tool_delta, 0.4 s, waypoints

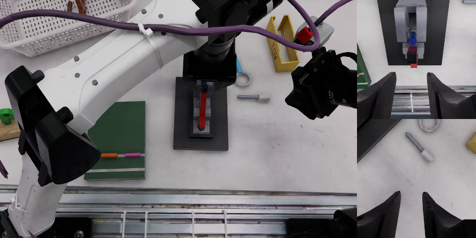R 219 540 258, -49 71 51, 72 0 70, 26. L 49 528 277, 1 97 26, 100 0 -3, 38. Camera 690, -1 93 36, 100 1 0

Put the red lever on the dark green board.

R500500500500500500499 L498500541500500500499
